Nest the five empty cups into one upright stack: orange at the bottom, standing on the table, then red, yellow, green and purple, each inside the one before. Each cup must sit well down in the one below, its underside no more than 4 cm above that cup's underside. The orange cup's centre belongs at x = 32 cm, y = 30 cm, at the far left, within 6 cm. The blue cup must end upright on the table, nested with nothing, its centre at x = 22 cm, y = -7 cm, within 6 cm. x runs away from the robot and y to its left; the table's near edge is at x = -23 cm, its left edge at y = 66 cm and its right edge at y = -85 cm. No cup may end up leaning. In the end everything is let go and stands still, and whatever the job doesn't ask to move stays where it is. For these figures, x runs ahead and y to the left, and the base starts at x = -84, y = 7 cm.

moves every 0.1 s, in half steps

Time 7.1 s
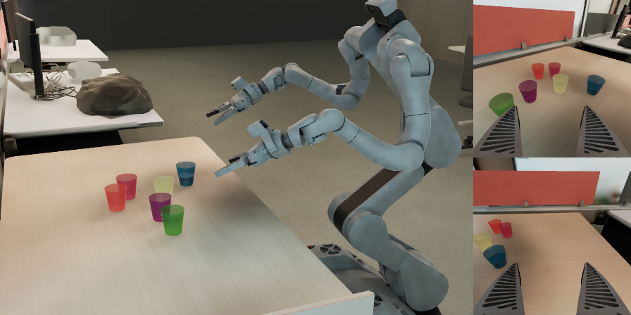C520 R469673831416547474470500595119e617655836 L486675694419551530534499594119e633652660 E500533

B521494492
B521494492
B521495492
B521495492
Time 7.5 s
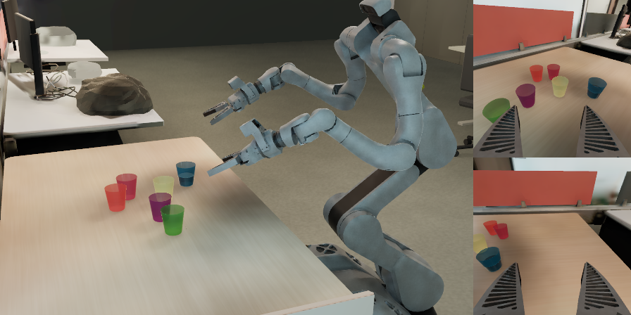C520 R465673833415547475472500596119e613655837 L480675697420551531536499593119e626652660 E500533

B521495492
B521495493
B521495493
B521495492
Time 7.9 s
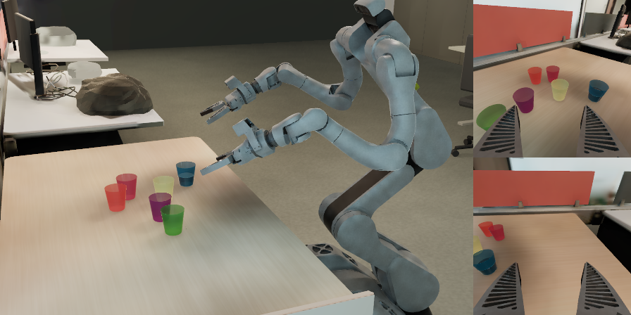C520 R461673835415547476473500596119e609655837 L474675699420551532537499593119e620652660 E500533

B521495492
B521495492
B521494492
B521494492
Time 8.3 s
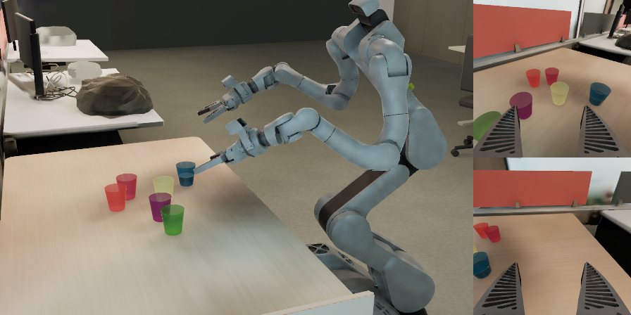C520 R458673838415547478475500597119e606655837 L468675701421551534539499592119e614652660 E500533

B521494492
B521495492
B521495493
B521495493
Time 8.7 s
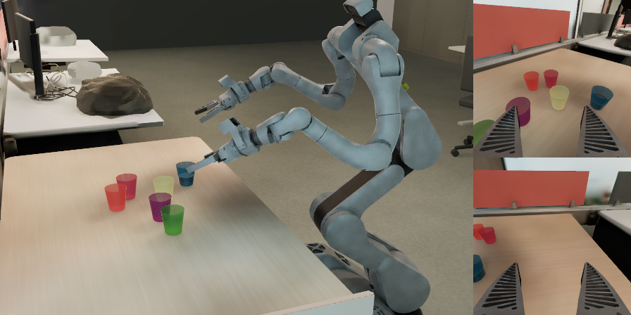C520 R454673841414547479476500597119e602655837 L463675703421551535540499592119e607652660 E500533

B522495492
B522495492
B522495492
B521495492
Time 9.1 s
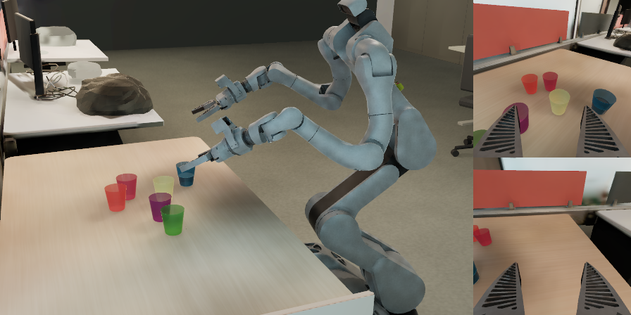C520 R451673843414547480478500597119e599655838 L457675706422551536541499591119e601652660 E500533

B521495492
B521495492
B521495492
B521495492
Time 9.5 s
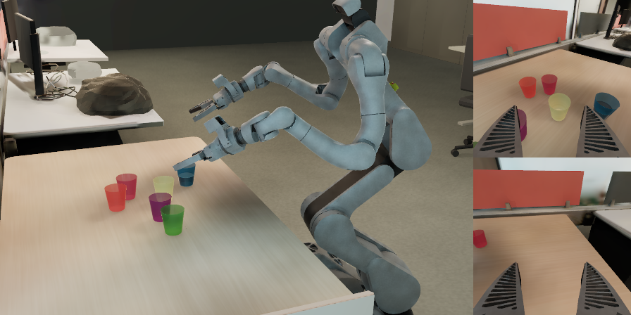C520 R447673846414547482479500598119e595655838 L452675708422551537543499590119e595652661 E500533

B521495493
B516496495
B512497497
B507498498
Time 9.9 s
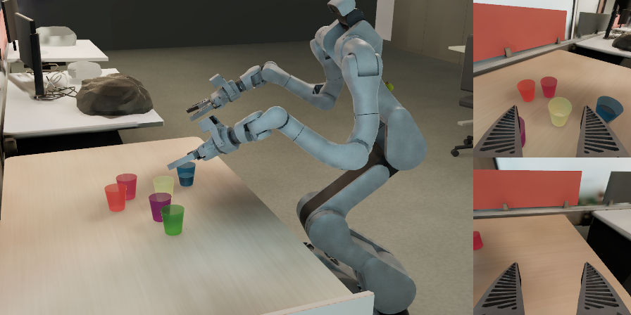C520 R444673848413547482480500598119e592655838 L447675710423551538544499590119e590652661 E500533

hold
hold
hold
hold
L500498500500500500477
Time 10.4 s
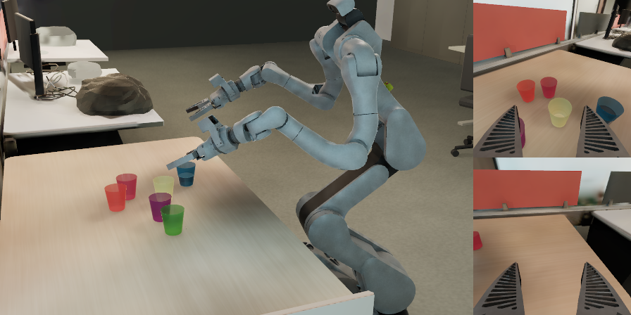C520 R444673848413547483480500598119e592655838 L447675710423551538544499590112e590652661 E500533

L500498500500500500477
L500498500500500500491
hold
hold
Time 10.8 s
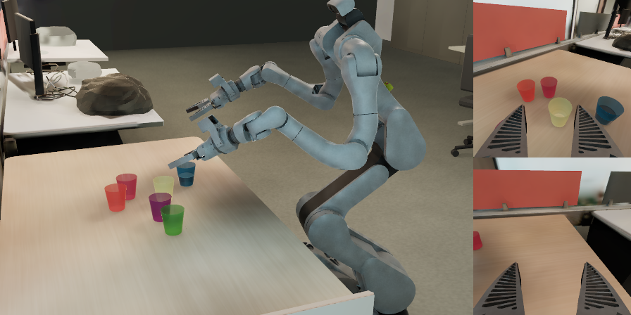C520 R444673848413547483480500598119e592655838 L447675710423551538544499590094e589652661 E500533

hold
L492500499e494500501
L472508498502498500500e477500503
L444520495502494498500e455496506
L418524492502494496500e433492508
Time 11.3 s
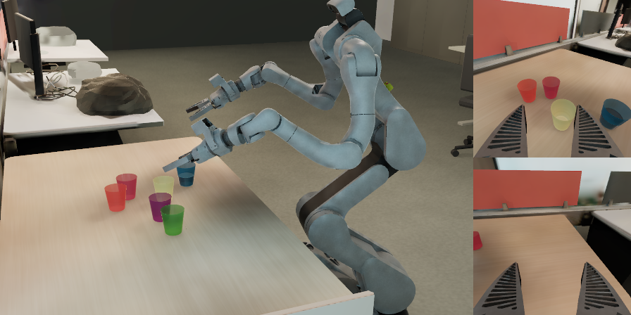C520 R444673848413547483480500598119e592655838 L440679710423552537542497591094e583651662 E500533

L398524491501492496500e414484509
L386522490500492498500e404476510
L384518491500492498500e402468512
L385514487498490498500e400460513
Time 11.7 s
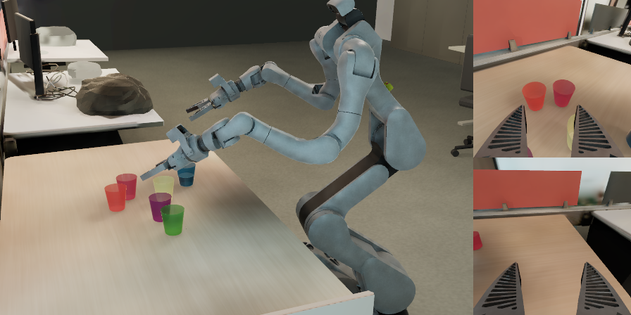C520 R444673848413547483480500598119e592655838 L419686709423555533537496593094e566646664 E500533

L393510486496492498500e403454514
L405504484494492497500e414452511
L420498482494492499500e428454511
L439494484496494499500e446464509
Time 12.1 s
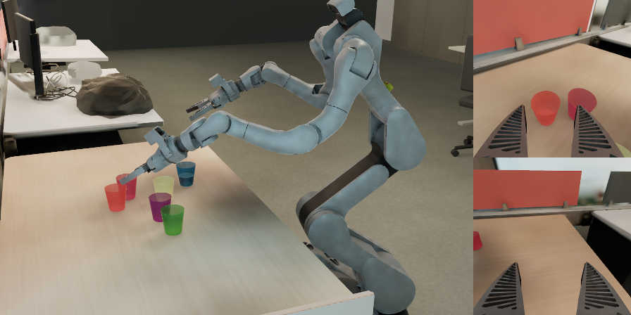C520 R444673848413547483480500598119e592655838 L403688706423558527532498595094e551638666 E500533

L463494489e467476506
L482494496e485488504
L492496499
hold
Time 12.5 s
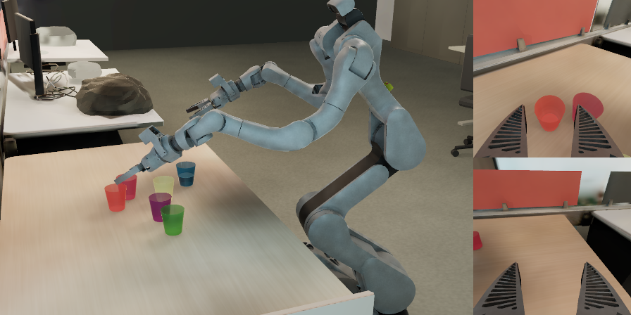C520 R444673848413547483480500598119e592655838 L400687705423558527532499595094e547635667 E500533

hold
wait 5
L496504499e498500504
L486516500e489494509
L473528507e478486513
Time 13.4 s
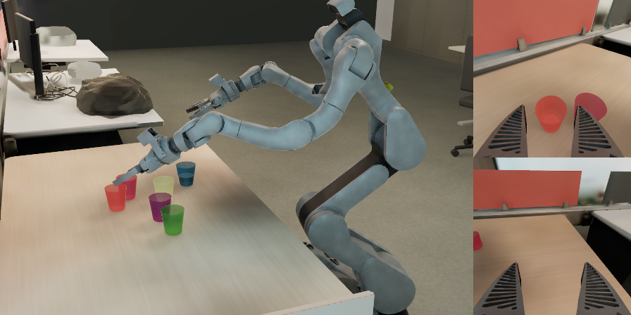C520 R444673848413547483480500598119e592655838 L398690705423558526531499595094e545635668 E500533

L465538510e469480518
L464542512e465476522
L468542512e465474524
L474538513e467474522
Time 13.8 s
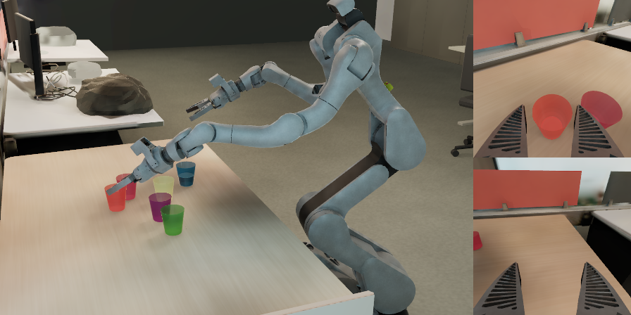C520 R444673848413547483480500598119e592655838 L391699707423558526531499595094e539631672 E500533

L480530512e473478519
L487518506e482484512
L495506505e491492505
L499498504
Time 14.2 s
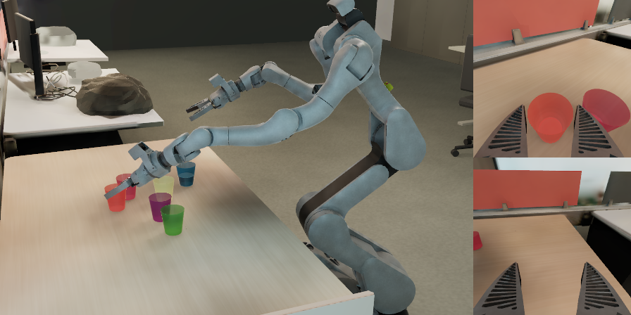C520 R444673848413547483480500598119e592655838 L389702708423558526532499595094e536628674 E500533

L500498500
hold
hold
hold
L500500500498500500481
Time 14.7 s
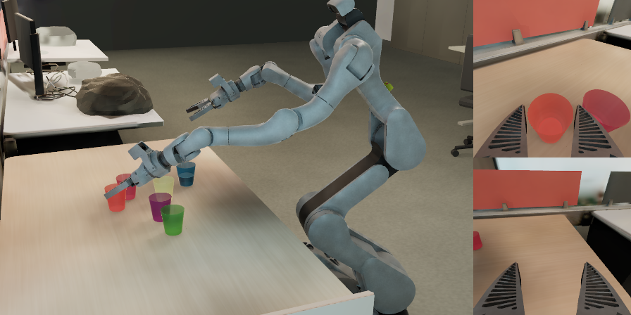C520 R444673848413547483480500598119e592655838 L389702708423558526532499595089e536628674 E500533

L500500500498500500481
L500500500500500500491
L500500500500500500492
L500500500500500500492
L500500500500500500492
L500486500
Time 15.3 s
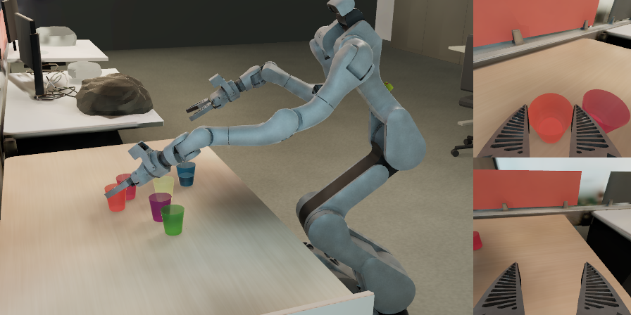C520 R444673848413547483480500598119e592655838 L389702708423558526532499595084e536628673 E500533

L500470500
L504436486500496500490
L509414475500492498490
L516412454498490498490
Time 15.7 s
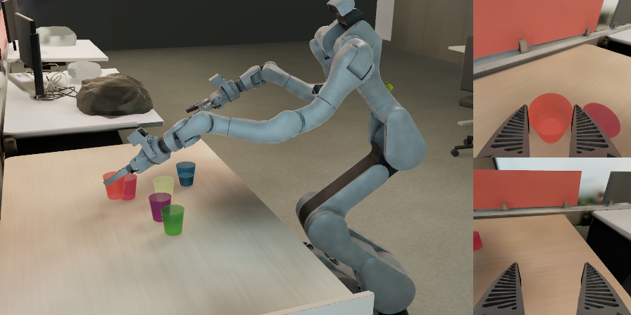C520 R444673848413547483480500598119e592655838 L390687705422558523528500596084e539629670 E500533

L522424436500490500490
L526436419500490500490
L529446413498492500490
L519470446
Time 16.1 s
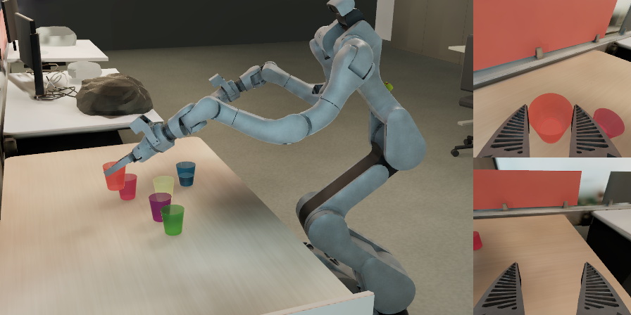C520 R444673848413547483480500598119e592655838 L394674690420558518522500597084e543629664 E500533

L508494483
L504506502
L502504502
L501504504
L502504502
L502504502
L502504502
hold
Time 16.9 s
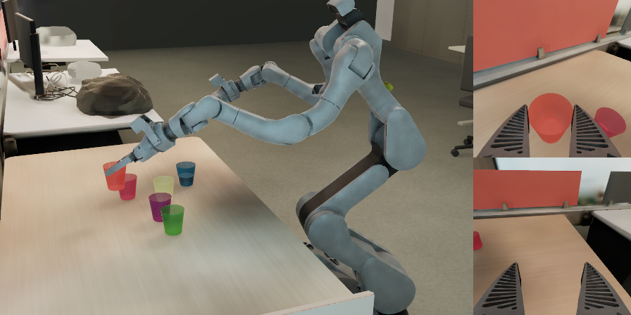C520 R444673848413547483480500598119e592655838 L394674689421558518522500597084e544629662 E500533

hold
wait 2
L507508446502490498490e512502487
L532528312504470497490e544506453
L571538162502448496490e581504419
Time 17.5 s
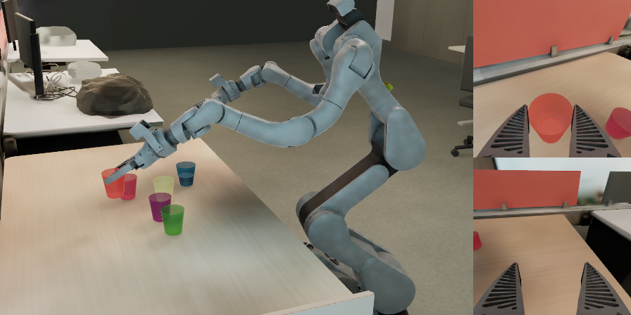C520 R445673849413547483481500598119e592655838 L398676667419558510509497600084e548630658 E500533

L558530255498464496490e559502443
L581514244494462497490e567494441
L606486207496456501490e583488434
L581488286494468501490e560488453
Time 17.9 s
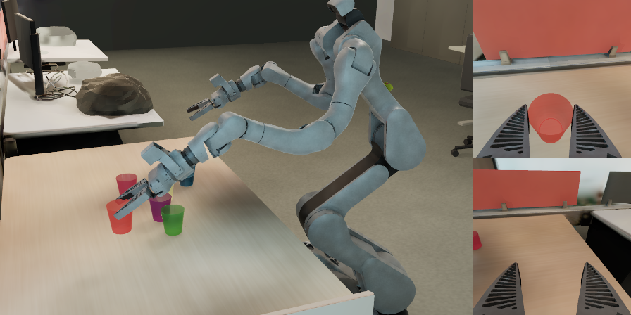C520 R444673848413547483480500598119e592655838 L414677613420558486481498598084e562629645 E500533

L550494389496484500490e533492476
L525494449498492502490e517496490
L512494471
hold
